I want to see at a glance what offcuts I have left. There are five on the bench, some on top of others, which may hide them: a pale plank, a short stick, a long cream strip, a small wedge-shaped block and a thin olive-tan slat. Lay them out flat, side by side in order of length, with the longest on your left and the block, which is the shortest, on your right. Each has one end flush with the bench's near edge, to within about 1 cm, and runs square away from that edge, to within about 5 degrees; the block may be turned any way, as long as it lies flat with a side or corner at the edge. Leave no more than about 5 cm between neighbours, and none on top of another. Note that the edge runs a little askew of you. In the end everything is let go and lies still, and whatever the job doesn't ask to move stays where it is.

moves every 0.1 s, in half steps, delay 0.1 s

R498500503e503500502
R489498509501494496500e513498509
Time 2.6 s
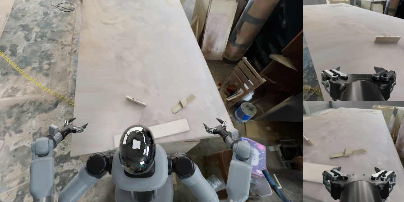C562 R608760352471555579593498536101e601730209 L389767354534559573591499458101e385726212

R475496521501486491500e525494520
R461494531502478487500e538490532
R446494538502470484500e547486544
R433494543501464481500e556482555
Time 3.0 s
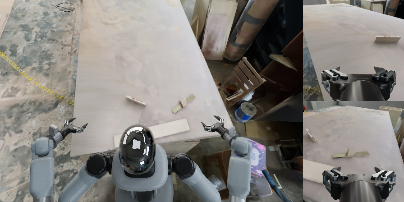C562 R601759358465557574587490549101e607728215 L389767354534559573591499458101e385726212

R423494546503460478500e561480566
R411496545506456475500e561476576
R398498543505450472500e564474590
R384502538505444472500e565470605
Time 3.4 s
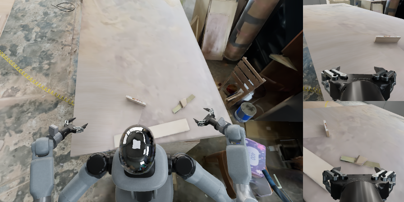C562 R583759367453562563564474573101e620723231 L389767354534559573591499458101e385726212

R376504532507438470500e558468618
R372512521508436469500e551466628
R369514512509432467500e540464637
R365520500509428467500e529464646
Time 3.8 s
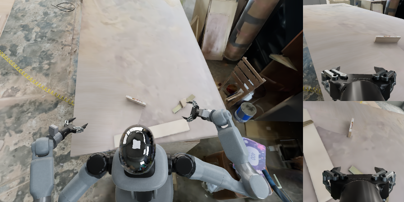C562 R557761372444571542517460590101e630717257 L389767354534559573591499458101e385726212

R367524491512428467500e515464651
R370530479512426467500e501466653
R371532467512424467500e486466657
R380532461513424468500e470466656
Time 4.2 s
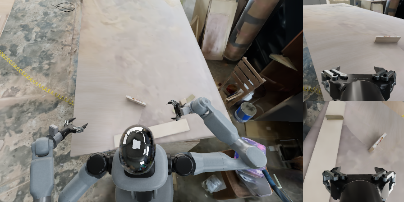C562 R530767368447583519459456579101e630709288 L389767354534559573591499458101e385726212

R389532455515422469500e455468652
R399534452517424470500e440470646
R406534450517426470500e428474638
R412534447518426471500e417476630
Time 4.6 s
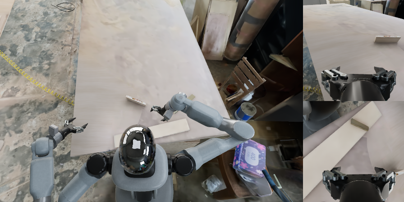C562 R509775359462592504415463538101e619703318 L389767354534559573591499458101e385726212

R418532449517428476500e409480617
R424530448518432478500e403484605
R432526451518436478500e399488593
R437524450518440481500e397490582
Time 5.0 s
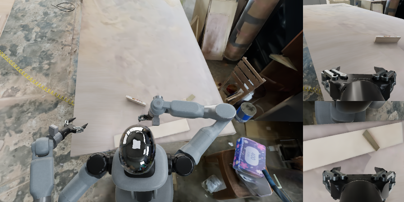C562 R494781349478597502403478487101e600699340 L389767354534559573591499458101e385726212

R438520456519444484500e401494567
R445516456518448486500e404496555
R450512460515452489500e413496543
R457510464511460491500e424498534
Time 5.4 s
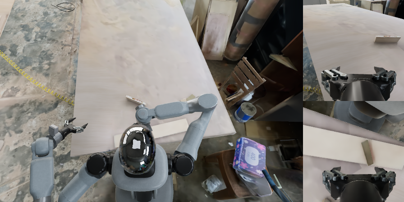C562 R483784341486599508414492450101e581698353 L389767354534559573591499458101e385726212

R462510470510466493500e435500525
R469506478511474495500e447500519
R478504482507482497500e463500510
R488502486503488500500e481500506
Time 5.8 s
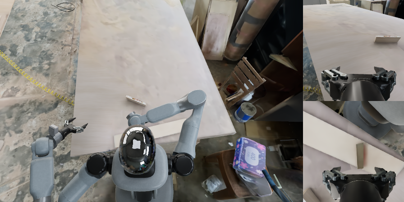C562 R477786336488599512425499434101e570698357 L389767354534559573591499458101e385726212

R495502494e493502503
hold
hold
hold
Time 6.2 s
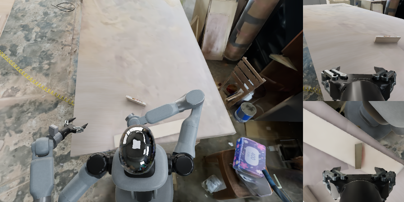C562 R476786335488598513426499432101e568698358 L389767354534559573591499458101e385726212

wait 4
R500508500500500500460
R500514497498500499460
R501514496498500499460e486460495
R500514500500502500476e485448494
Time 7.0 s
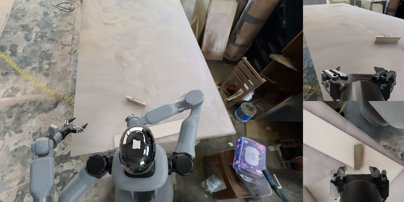C562 R475789334487599511427498432060e568697358 L389767354534559573591499458101e385726212

R506512509504502498488
R503514502
R502512501
R502512501e492482497
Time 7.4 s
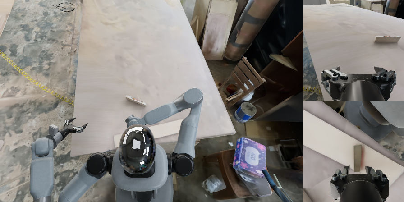C562 R476791335488598513427500432049e566692357 L389767354534559573591499458101e385726212

R503512500e492480497
R504506505
R500506503500502500486
R500506503500500500486
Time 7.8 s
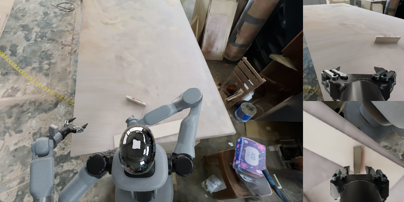C562 R476793334488599512426499432044e565691357 L389767354534559573591499458101e385726212

R500504503500500500463
R502502501500502500470
R500500503500502500482
R500500503501500498486
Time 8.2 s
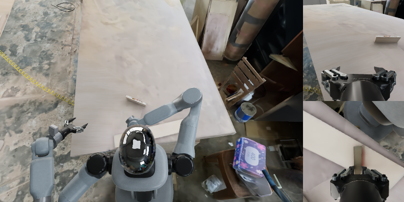C562 R476793335488598512426499432022e565691357 L389767354534559573591499458101e385726212

R502500501501500498486
R502500501500500500486
hold
hold
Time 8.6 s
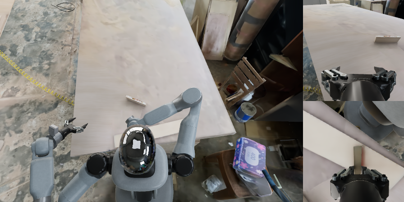C562 R476793335488598512426499432022e565691357 L389767354534559573591499458101e385726212

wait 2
R507482507500502500490
R514462515
R524464535502504501490
R538476547502508501490
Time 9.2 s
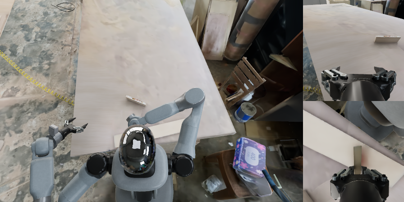C562 R479788338488599512425499433022e570689355 L389767354534559573591499458101e385726212

R546488550500510500490e560480471
R547492548500508500490e555480471
R551494549503510500490
R552496547502510501490
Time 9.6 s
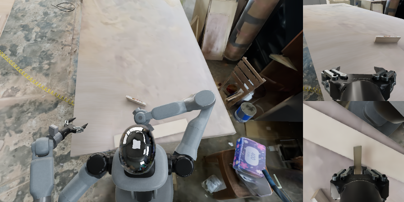C562 R489787347490599513421500438022e582686349 L389767354534559573591499458101e385726212

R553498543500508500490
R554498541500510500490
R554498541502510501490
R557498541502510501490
